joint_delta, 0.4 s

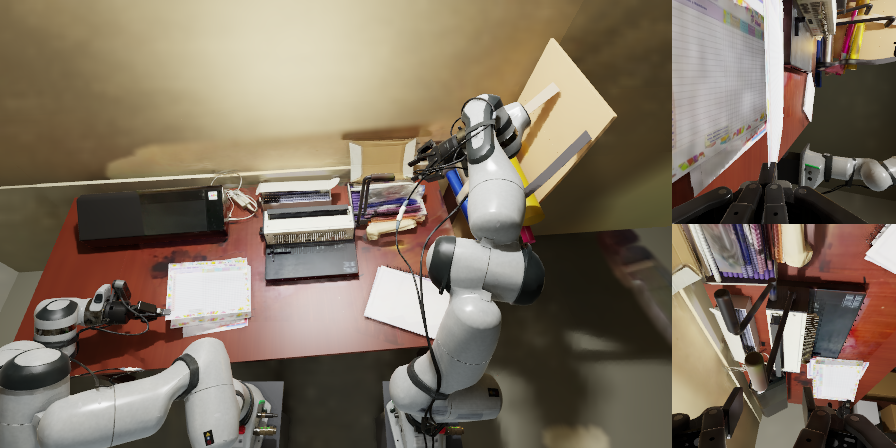R joints -4 22 -16 -81 50 86 58, 649 -274 397, 3 71 -70, -99 -7 -12, 54. L joints -71 -57 132 -105 -3 84 46, 277 546 104, 9 -96 -27, 6 -27 96, 2. Camera -115 -10 1234, 55 -1 -83, -1 -100 1

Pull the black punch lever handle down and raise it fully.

R500502500502500500500499 L478438516560538499519498
